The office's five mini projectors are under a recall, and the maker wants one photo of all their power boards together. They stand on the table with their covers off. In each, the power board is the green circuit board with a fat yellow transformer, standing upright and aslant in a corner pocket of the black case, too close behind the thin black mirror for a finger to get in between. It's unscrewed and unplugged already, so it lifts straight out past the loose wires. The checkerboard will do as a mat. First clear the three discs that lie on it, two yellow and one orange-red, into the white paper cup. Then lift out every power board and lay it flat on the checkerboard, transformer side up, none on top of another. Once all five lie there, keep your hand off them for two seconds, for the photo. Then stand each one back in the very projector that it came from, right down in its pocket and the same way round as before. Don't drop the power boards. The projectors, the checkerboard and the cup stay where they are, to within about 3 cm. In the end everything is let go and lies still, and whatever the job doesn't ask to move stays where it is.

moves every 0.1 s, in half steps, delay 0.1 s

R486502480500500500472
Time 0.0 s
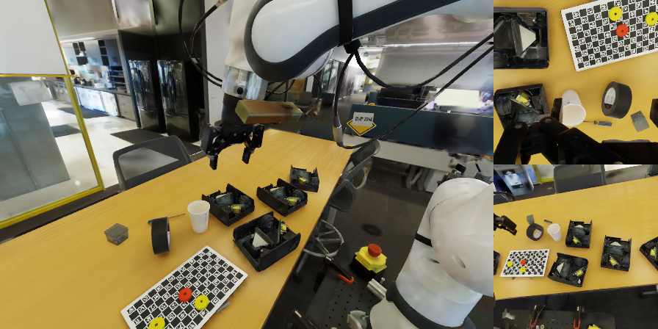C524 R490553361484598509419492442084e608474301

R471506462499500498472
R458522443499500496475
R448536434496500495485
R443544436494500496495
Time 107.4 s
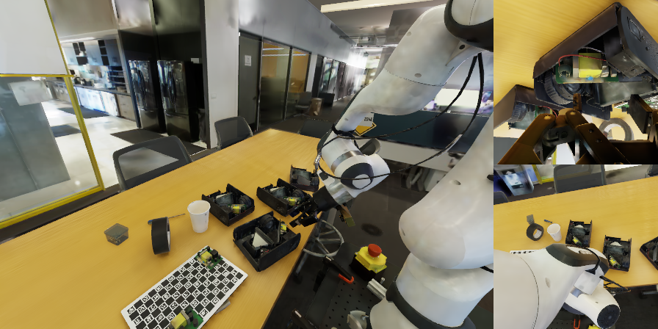C524 R544622396433574511482498402049e592474332

R479506529505496509500
R481502528505496509500
R483500530505496507500
R483496530506496506500
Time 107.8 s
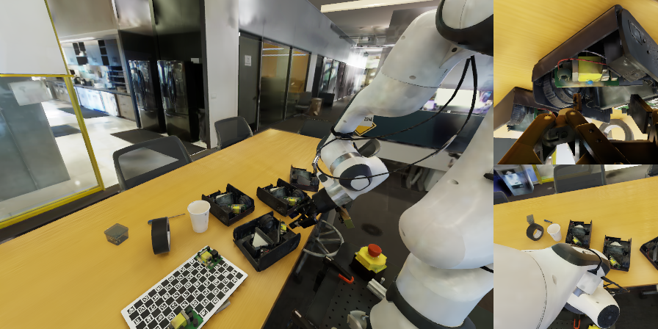C524 R544624396433573511482498402049e592474334

R483496530506496506500
R484496527506496506500
R487498524505498507500
R493500515
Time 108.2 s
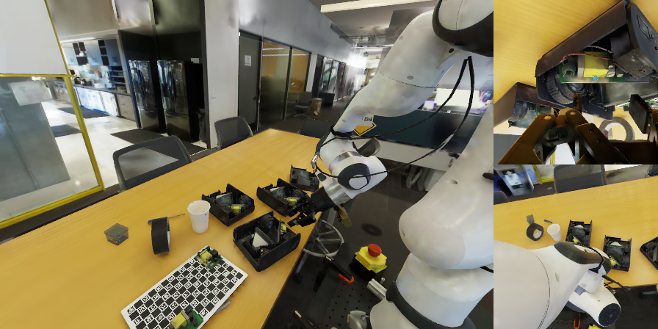C524 R542623399431572511483499401049e591475335

R496502508
hold
hold
R499498496
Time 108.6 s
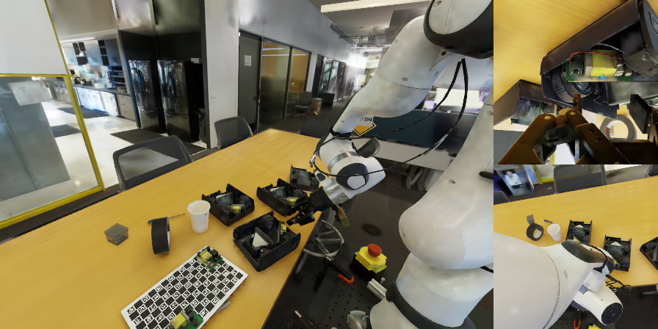C524 R542624400430571512483500401049e591475338

R499496498
R499496496
R499496496
R499496496
R499496496
R499496496
R499496496
R499496496
R499496496
R499498496
R501498496
R501500496
R501500496
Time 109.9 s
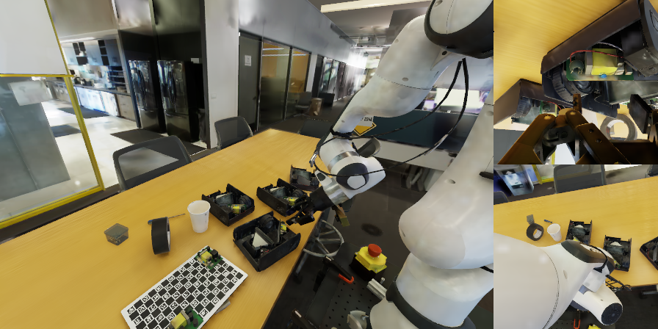C524 R542623400430570512483500401049e591475337

hold
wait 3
R496508501
R495518504
R491530505
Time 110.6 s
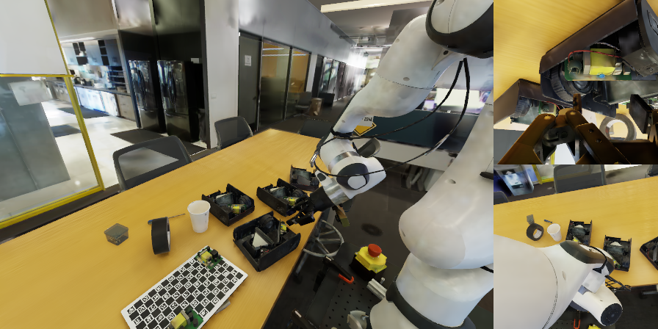C524 R542623400430570512483500401049e591475337

R492540507
R495542508
R493542511
R493540515
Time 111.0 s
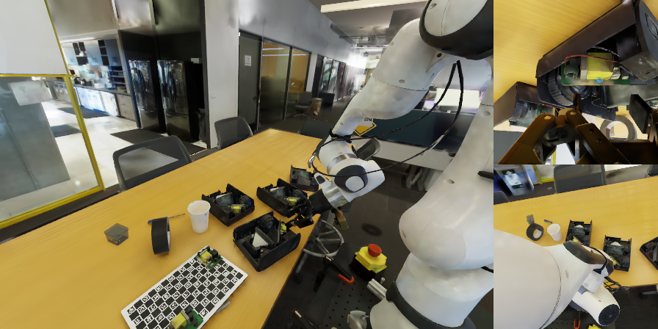C524 R541626399430570512482500402049e590476340

R491538516
R492538514
R491538512
R493534511
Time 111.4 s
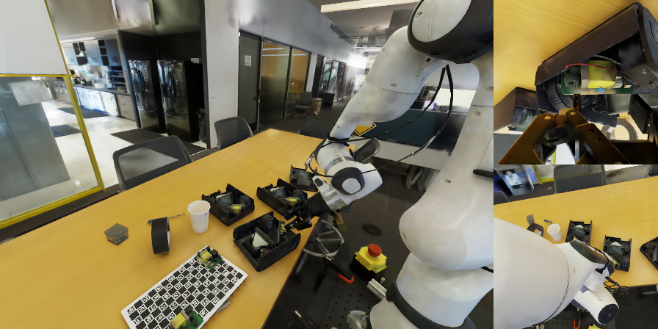C524 R540629399430570512482500402049e589477343

R495530510
R497528510
R498524511
R498520511
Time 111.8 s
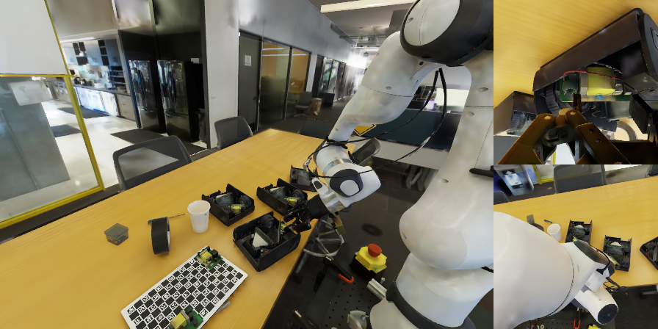C524 R540631399430570512482499402049e588478346

R498518511
R498518511
R498516511
R497516510
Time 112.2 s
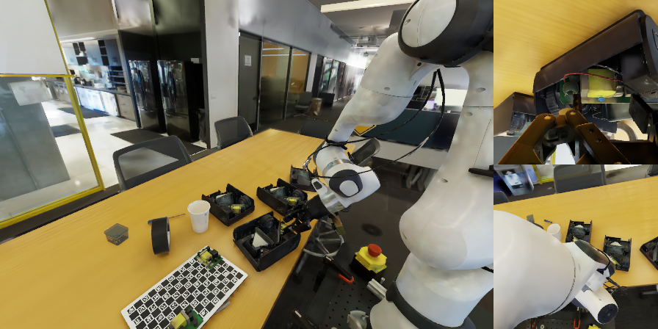C524 R540632399430570512483500402049e588479347

R498512507
R499508504
R503504501
hold
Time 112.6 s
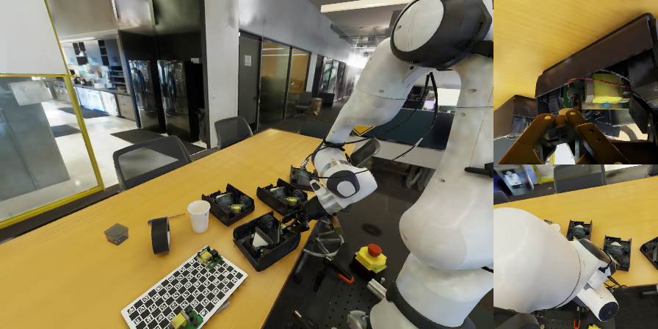C524 R539633401430570512483500401049e587480349

R504498499
R504498499
R504498499
R504498499
R506498498
R504498499
R504498499
R504498499
R504498499
R504498499
R504498499
R503498497
R503498497
R503498497
R503498497
R501498497500498500460
R501498497500498500460
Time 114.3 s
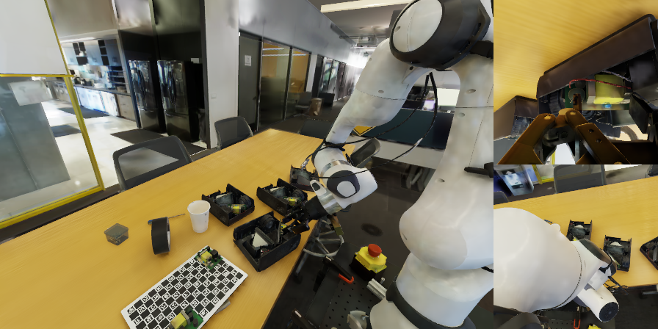C524 R539634401430571512483500401048e587480350

R499498498500498500460
R498496501500498500464
R497496503500498500466
R497496503500498500466
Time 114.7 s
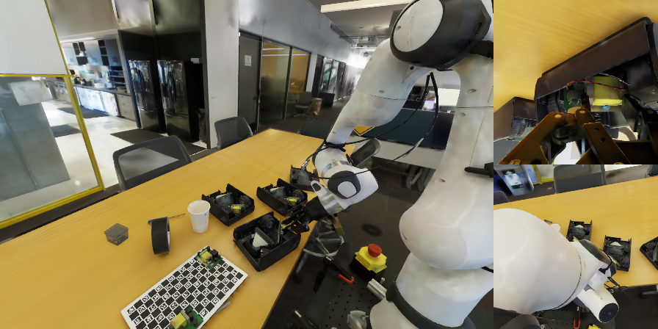C524 R540634400430571512483500401035e587480349

R497498503500500500466
R497498503
R497498503
R497500503
hold
R500492500
R501486497
R502468495
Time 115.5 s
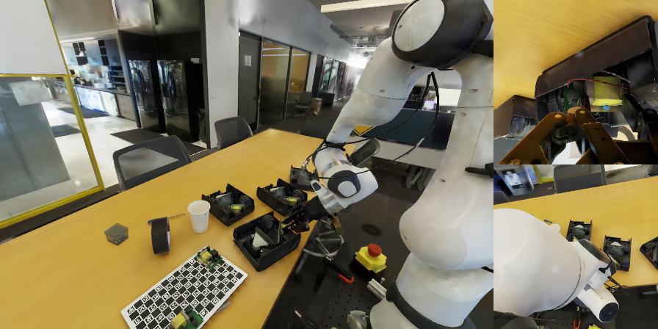C524 R540633400430571511484500401035e588479348

R505454490
R507434489
R507418489
R498398484
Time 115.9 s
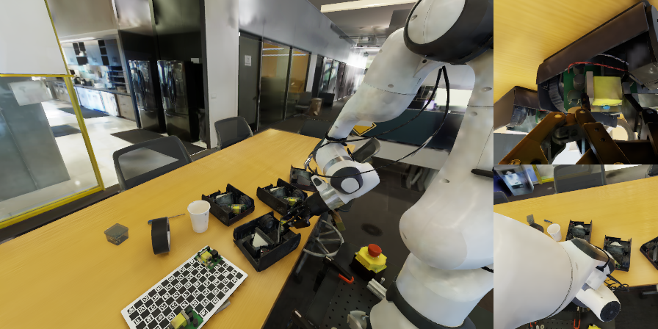C524 R540627400430570511485500401035e589477342

R490384478500504494490
R468404458497508480490
R447428443497510467490
R446456441495510470490
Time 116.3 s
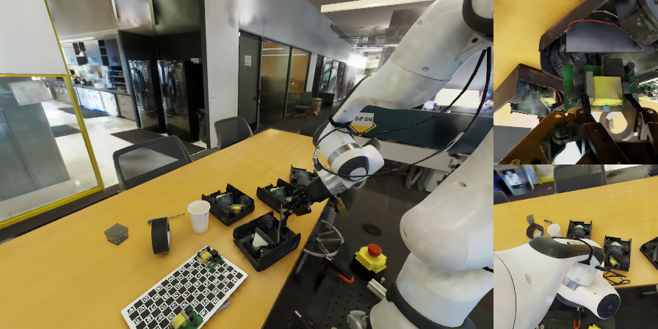C524 R538614399433573511482499402035e593473325

R443476436493512464490
R446490439491516458490
R441500438489518451490
R431502438488518449490
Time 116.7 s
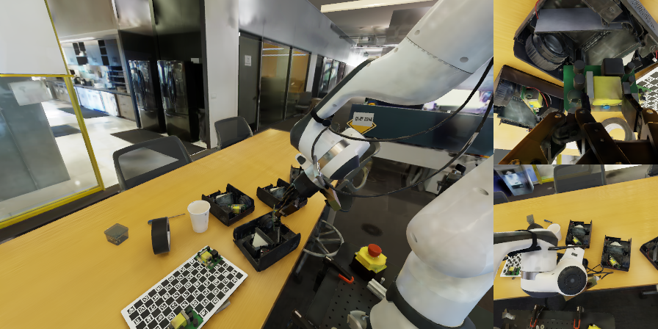C524 R529609391449585511477499403035e594472312

R426506438488520449490
R424508436486522445490e449508470
R420510438484524444490e437508485
R415512435481526443490e431508510
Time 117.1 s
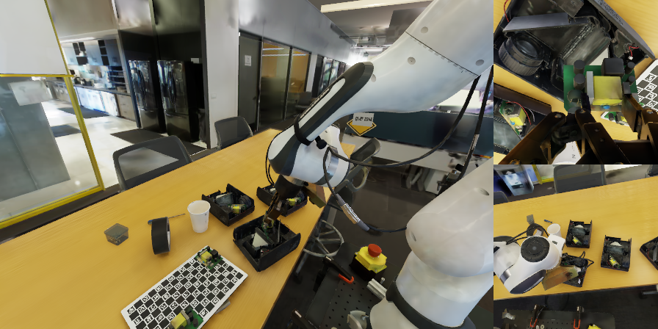C524 R520609382470595509472500404035e590473307

R411516432476528441490e431506551
R407518432474528441490e437506606
R401520434471528444490e454508689
R394520437468526452490e476528773
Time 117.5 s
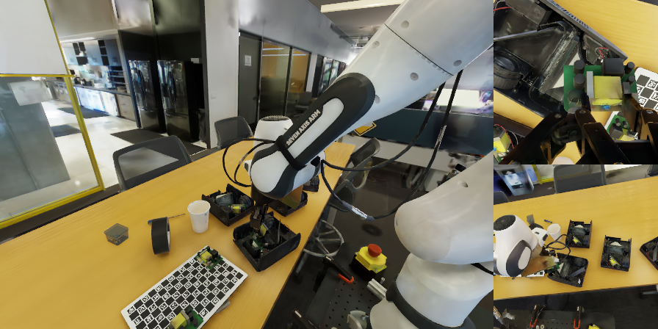C524 R512611373500600506462505408035e582474309

R388522439463526458490e474558814
R384526440458528462490
R384534438453530464490
R392544433453528460490
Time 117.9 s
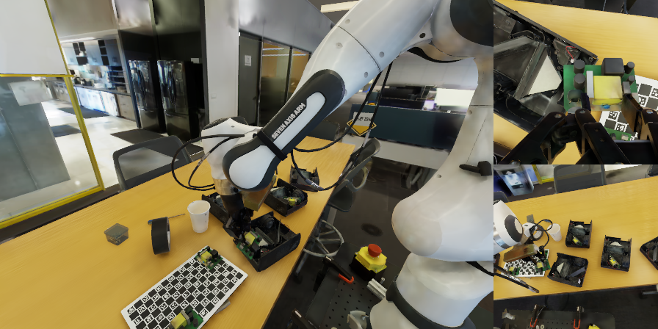C524 R501612365525597496454509412035e577479338

R402556429454526455490
R408562427457524452490
R413570432457522452490
R420574438459520451490
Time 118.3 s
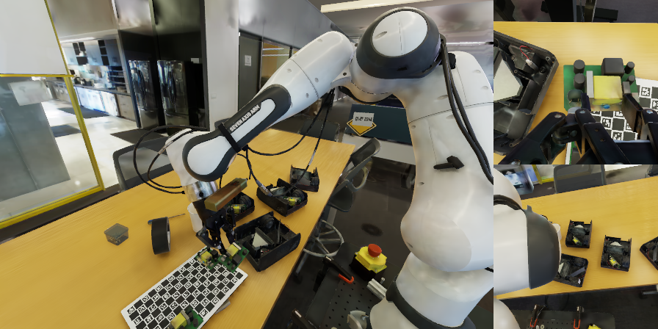C524 R489617357542588475444503417035e564496362

R433584446462518459490
R447584453466516466490
R459576457471514472490
R467562463475512477490
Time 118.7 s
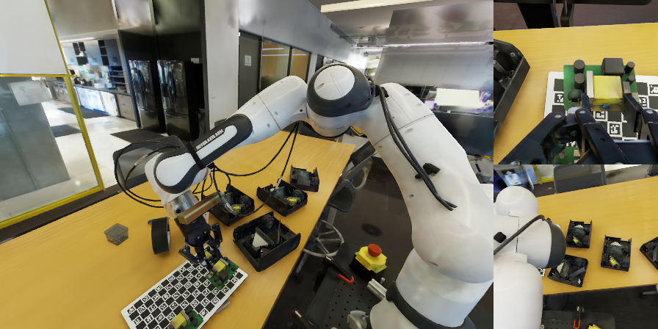C524 R481628351554575461439503421035e549516369

R476542468481510482490
R482532473484506487490
R488526472488504490490
R492524473490504491490
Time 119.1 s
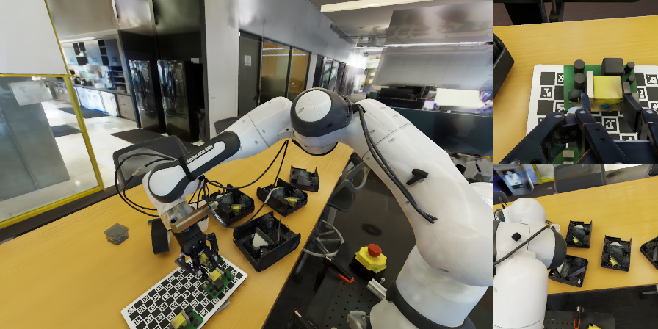C524 R478635350556569455437502423035e543527371

R497524474491502493490
R497526475491502493490
R500526477491502493490
R498530477493502492490e476526485
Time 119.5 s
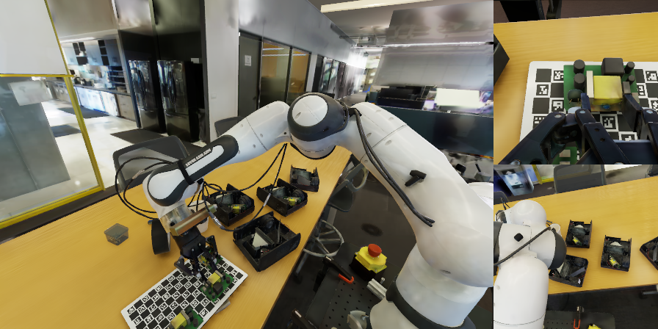C524 R478637350557569454436502423035e542530371

R498526477494502494490e477524485
R496520476492500495490
R493514475492500496490
R494512477490502497490
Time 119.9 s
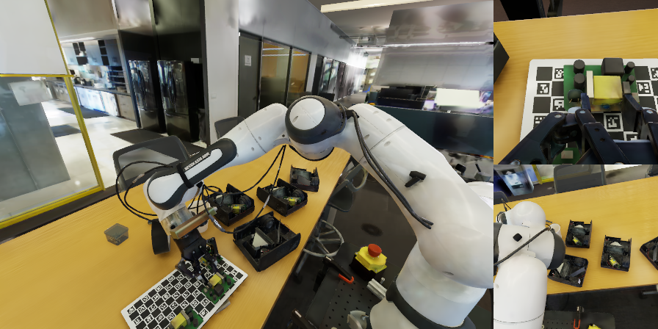C524 R479639350558568455436503423035e541531370

R496512476490502497490
R496512478490502497490
R497512480492500496490
R497508486493498498490
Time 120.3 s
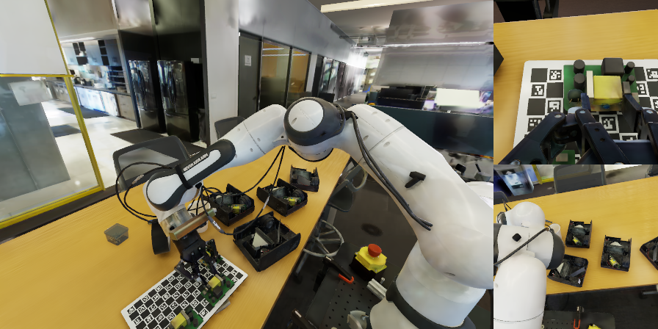C524 R478640348558567453435502424035e540532370

R500502494
hold
hold
hold
